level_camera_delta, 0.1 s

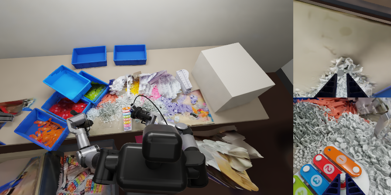R -124 1224 532, -69 50 52, 60 0 80, 10. L -491 1256 383, -4 100 9, -93 -1 -36, 16. Camera 1284, 2 88 48, 100 -2 0

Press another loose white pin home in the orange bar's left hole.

R500506500500500500490 L502504500500500499484
